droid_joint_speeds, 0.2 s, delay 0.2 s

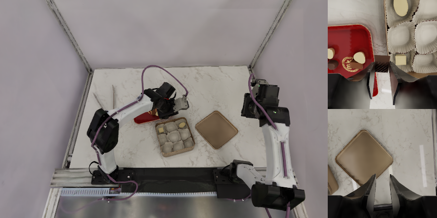R joints -9 58 67 -58 0 0, 247 -339 250, 66 -9 -75, -13 -99 0, 23. L joints -42 106 84 -45 10 38, 302 26 118, 17 -39 -91, -98 -17 -11, 24. Camera -164 13 974, 51 3 -86, 0 -100 -3

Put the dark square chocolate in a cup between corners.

[0.00, 0.00, 0.00, 0.00, 0.00, 0.00, 0.74, -0.42, 0.38, 0.56, -0.24, -0.14, -0.44, 0.80]
